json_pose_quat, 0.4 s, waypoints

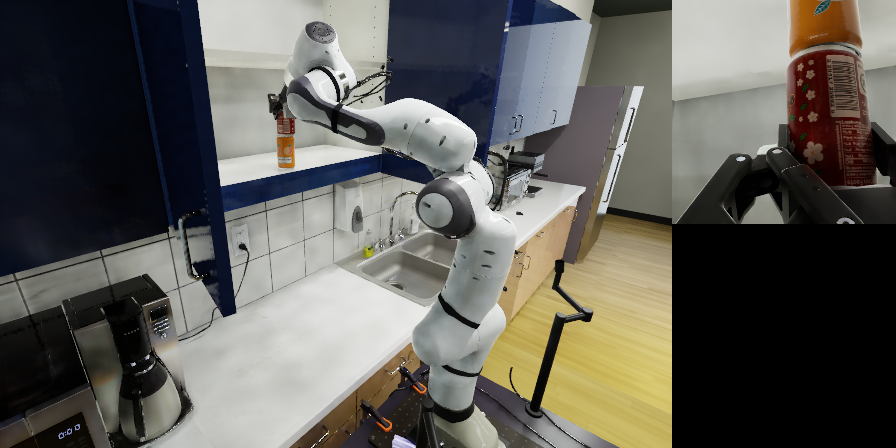R 630 -5 811, 78 -28 -56, 34 94 0, 58. Camera -258 683 888, 65 -67 -37, -72 -70 0
{"arm": {"position": [0.630, -0.005, 0.811], "rotation": [0.460, 0.153, 0.871, -0.081], "gripper": 0.058}}

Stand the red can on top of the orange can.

{"arm": {"position": [0.632, -0.004, 0.807], "rotation": [0.455, 0.154, 0.874, -0.079], "gripper": 0.088}}
